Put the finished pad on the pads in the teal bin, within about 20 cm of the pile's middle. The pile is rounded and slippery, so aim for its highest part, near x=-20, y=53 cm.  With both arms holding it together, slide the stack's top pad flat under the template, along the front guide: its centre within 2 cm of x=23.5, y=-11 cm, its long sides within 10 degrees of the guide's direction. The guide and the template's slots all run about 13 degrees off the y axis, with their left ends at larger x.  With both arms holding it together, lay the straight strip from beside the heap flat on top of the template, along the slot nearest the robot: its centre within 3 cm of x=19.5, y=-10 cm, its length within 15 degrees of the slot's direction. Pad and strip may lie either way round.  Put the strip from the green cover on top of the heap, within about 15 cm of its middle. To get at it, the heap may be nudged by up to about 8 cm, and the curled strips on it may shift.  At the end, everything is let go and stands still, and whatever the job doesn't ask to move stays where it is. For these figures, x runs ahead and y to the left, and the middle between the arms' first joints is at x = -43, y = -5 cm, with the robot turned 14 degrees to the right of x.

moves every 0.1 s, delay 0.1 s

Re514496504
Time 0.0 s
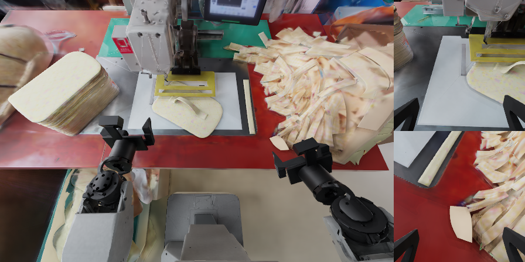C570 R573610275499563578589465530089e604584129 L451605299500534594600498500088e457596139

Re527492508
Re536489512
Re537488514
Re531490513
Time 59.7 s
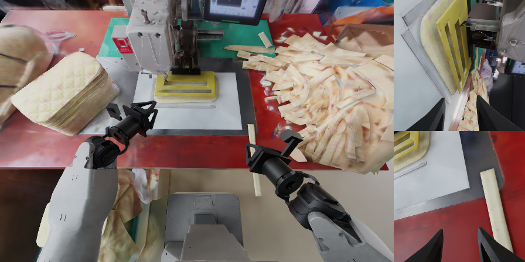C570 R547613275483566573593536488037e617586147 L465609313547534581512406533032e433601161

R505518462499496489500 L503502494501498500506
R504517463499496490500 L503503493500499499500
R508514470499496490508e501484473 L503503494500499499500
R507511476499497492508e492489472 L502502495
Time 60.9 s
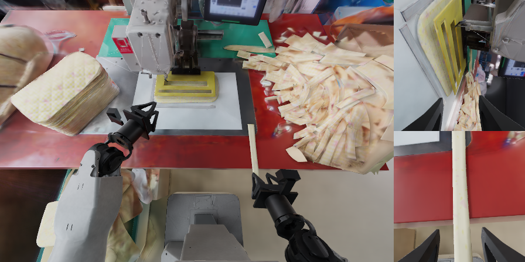C570 R553623255499568573600508494044e614576126 L466608311543530585508405530037e437601157

R499505490e490496486 L501501498
R497505491
R495503494
R496502496
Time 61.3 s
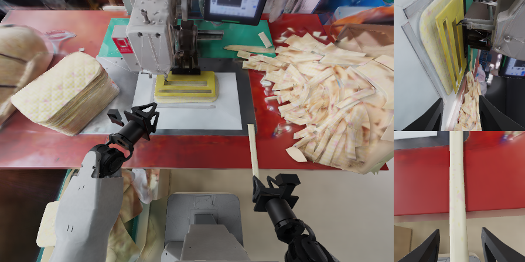C570 R553624254500568573600506494044e613575124 L466608311544530585508405530037e437601157

R497501497
R497501497
R496501497
R497501497
R499501499
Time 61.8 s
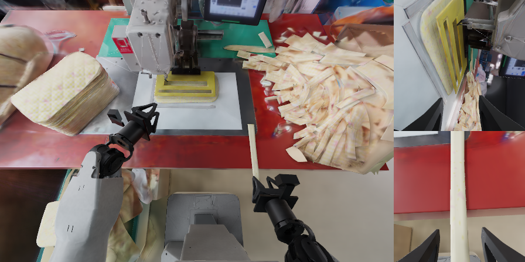C570 R553624253499569573600506495044e613575123 L466608311544531585508405530037e437601156

R499501499
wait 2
R500503502
R499505504500500499500
R499510508
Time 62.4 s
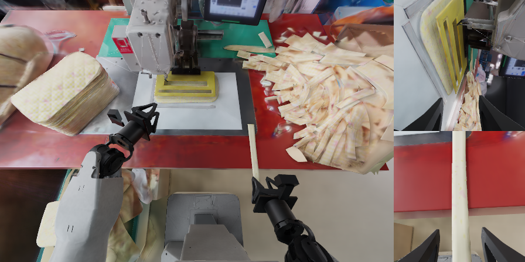C570 R553625253499569572600507495044e612575123 L466608311544531585508405530037e437601156

R498514511500501500500e483512502
R499512511e481511500
R499510508
R499506505501501500491
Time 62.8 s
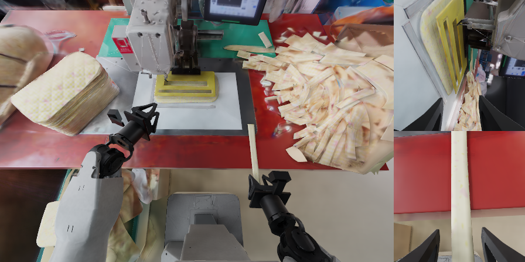C570 R552631255499570571600507494042e608578124 L466608311544531585508405530037e437601156

R501502505501501499491
R501500504501501500476
R500499503501501500482
R500499502501500500491
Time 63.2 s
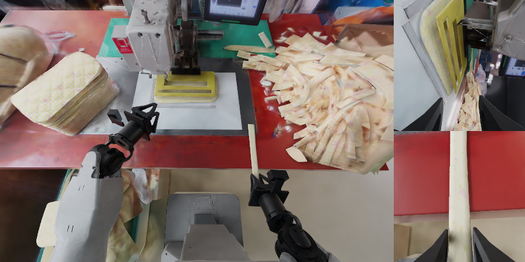C570 R552632256500570572600506494023e607579124 L466608311544531585508405530037e437601156

R500499502501500500494
R501499503501500500494
R500499502500500500494
R500499501500500500490
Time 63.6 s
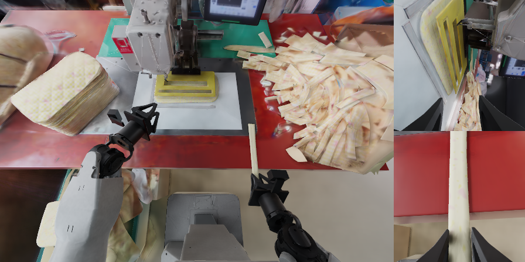C570 R552631256500570572600506494023e607579124 L466608311544531585508405530037e437601156

hold
R499495500e493501496
R498491500e491501495
R495483504500498500490
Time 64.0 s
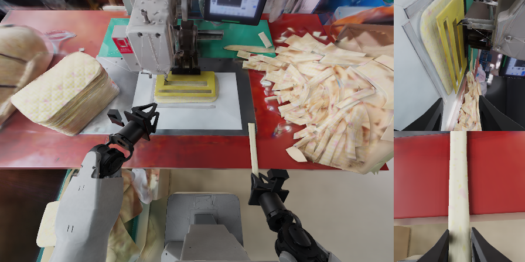C570 R552630257500569572600506494023e607579125 L466608311544531585508405530037e437601156

R493480506500495501490
R493481516500489501490
R494483526500485501490
R496485534501482500490
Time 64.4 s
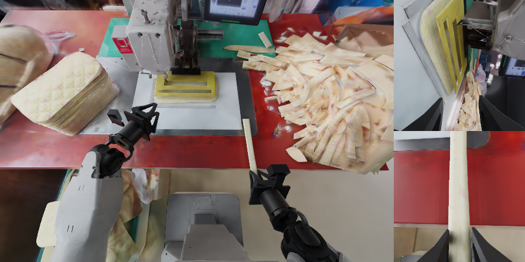C570 R548623261489570570599509507023e610581130 L466608311544531585508405530037e437601156

R496486536501481500490
R495488535500480499490
R497488536501480499490
R496487537501480500490e546491567
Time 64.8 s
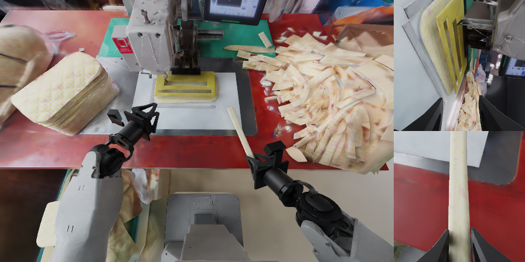C570 R545618274468569565593511534023e623582149 L466608311544531585508405530037e437601156

R497488537501480499490e546485570
R495489537500478499490e542482573
R495487541500476500490e538479576
R490486544500474500490e531479581
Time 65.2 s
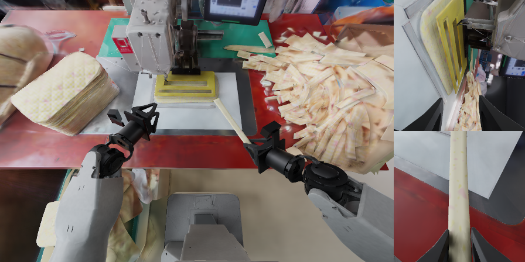C570 R542615284453568556582512556023e636579170 L466608311544531585508405530037e437601156

R484487546500472500490e525480586
R476489546499471500490e515483591
R469490548498469500490e507484596
R472491543499473500490e505485586
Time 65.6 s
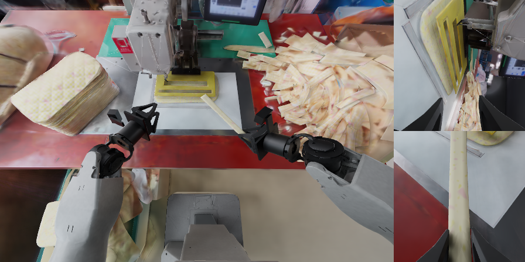C570 R536614291442568545570514570023e639577186 L466608311544531585508405530037e437601156

R467491545498471500490e498485592
R461491547498468499490e491484599
R465491543499472499490e491484590
R459491545498469499490e484483596
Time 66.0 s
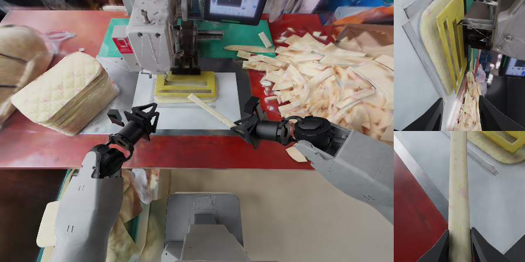C570 R531614297436568535559515579023e639576198 L466608311544531585508405530037e437601156

R454491548498467500490e476483601
R458490544498470500490e476483592
R454490547498468500490e469481597
R452490548498467500490e463480598
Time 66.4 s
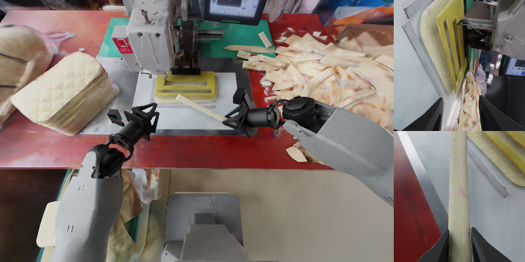C570 R523614303430568522544517588023e636574213 L466608311544531585508405530037e437601156

R456490545499469499490e463480591
R457490543499471499490e461479586
R460490539499473499490e461480578
R465490536500476499490e463481568
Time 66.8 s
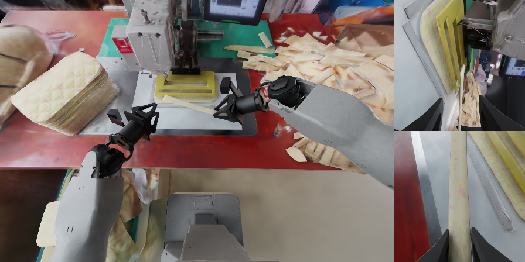C570 R514614311426567504522519595023e629571231 L466608311544531585508405530037e437601156

R471490531500480499490e467483557
R476490526500485500490e473486544
R483491519501491500490e481490529
R489493513501496500490
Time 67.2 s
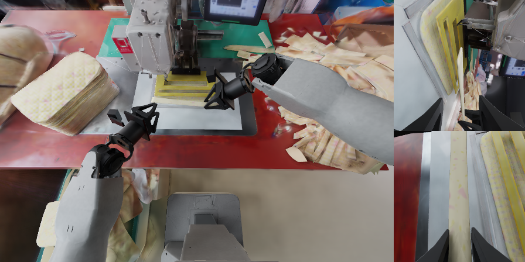C570 R506611319427568492507519598023e622568243 L466608311544531585508405530037e437601156

R493498505500497500490
R496503504500497500490
R494501504500496500490
R494498502
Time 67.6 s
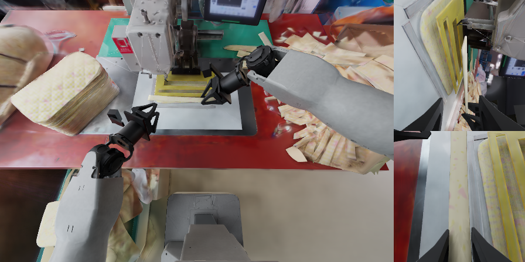C570 R505612320427568488503520598023e619566247 L466608311544531585508405530037e437601156

R496497502
R499499501
hold
hold
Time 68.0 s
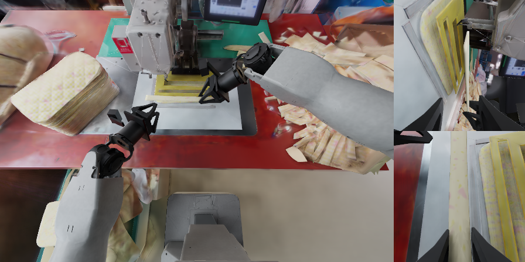C570 R504611320427567488501520598023e618566249 L466608311544531585508405530037e437601157

R500500499500500500506 L501501505
L502502509
L505503517501500500495
L508504524501500500495
L508504524501499500492
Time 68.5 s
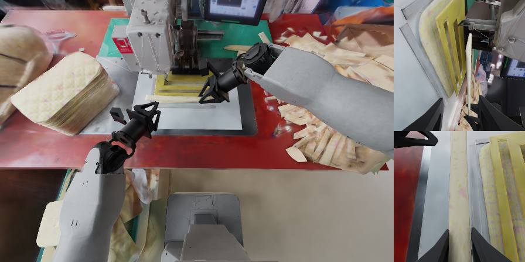C570 R504611320427567488501520598023e618566249 L468610315544531584509405530033e438602161

L507502521501499500492
L505502515500500500492
L503502510500500500492
L501501505500500500492
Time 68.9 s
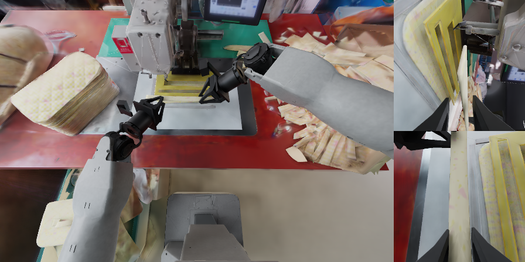C570 R504611320427567488501520598023e618566249 L470610321543530585509405529022e440604166

L501501502500500500492
L500501501500500500492
L500501501500500500493
R500502505 L501503505500500500495
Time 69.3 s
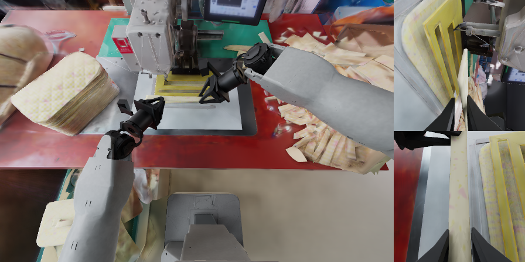C570 R504611320427567488501520598023e618566249 L471611321543530585509405529009e440604168

R500503510 L501505510500500500495
R501506520 L501508520499500500495
R500507527 L501509527
R500507529 L500509529
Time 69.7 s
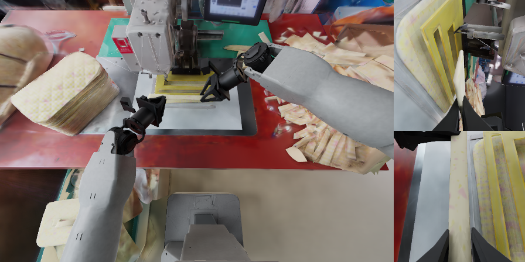C570 R505614326427567487502521598023e615566251 L472613328544530585508405529003e441605173

R499506526 L500509525
R499505519 L499507518500500501506
R499506514 L499507514
R499507511 L499508511
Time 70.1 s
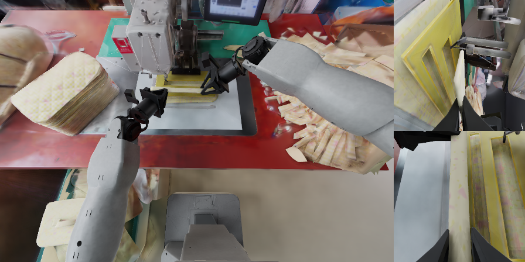C570 R506616334427567488502520598023e610565255 L472615336544529585508404529003e442605181

R500507509 L500509510
R500504506 L499507506
R499502506 L499506505
R499503506 L499506505
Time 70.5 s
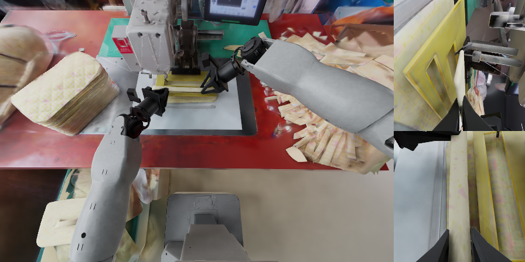C570 R506618336427567488502520598023e608565256 L472617338544529585508405529003e442606183

R499505507 L499508505
R499504506 L499507504
R499503505 L499507504
R500502505 L500506504
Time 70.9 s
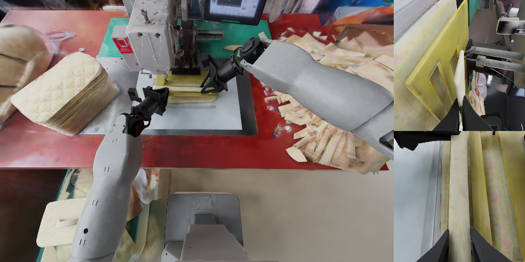C570 R506620338427567487502520598023e607565257 L472619339544529585508405529003e442606185

R500501504 L499505503
R499500502 L499504501
R499499501 L499503500
R499499501 L499503500
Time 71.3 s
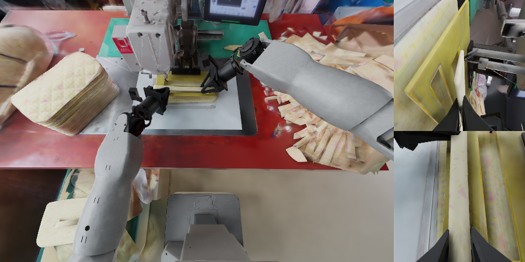C570 R506621339427568488502520598023e606565257 L472620341544529585508405529003e443606186

L499503500
L499502500
L499502500
L499502500
L499502500
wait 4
R500500500500500500490 L500500500500499500508
hold
L500499500500500500514
L500497500500500500505
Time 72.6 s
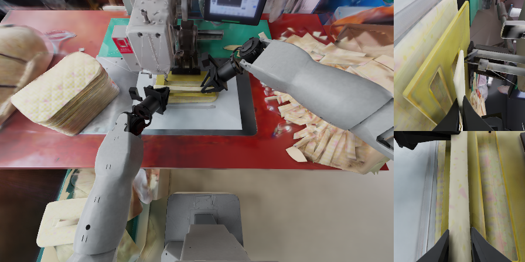C570 R506621339428568488502519598023e606565257 L472620341543531585509405530007e443606186

L499496496
L498494493
L495496486
L492497481
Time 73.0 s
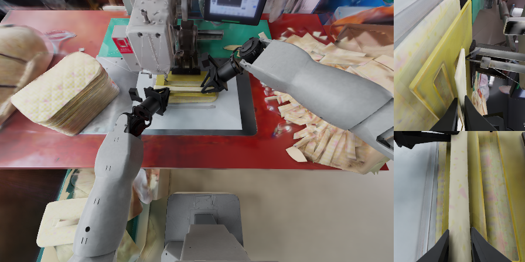C570 R506621339428568487501519598023e606565257 L472620338543531585509405530006e442606183

R500501500 L488493475
R500502500 L487489472
R500502500500500500514 L488482469
R500502500500500500507 L489478468
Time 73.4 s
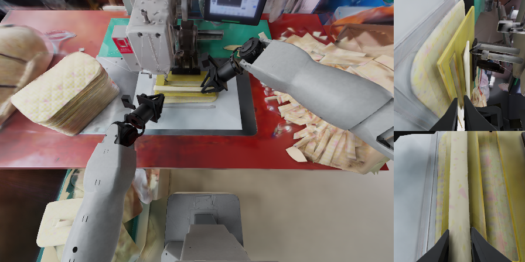C570 R506621339428568488502519598024e606565257 L466618329542532585509405531006e439605175

L493482478
R502496499500500500507 L495486482
R505490498500500500508 L495488482
R511483497500501500506 L497486485
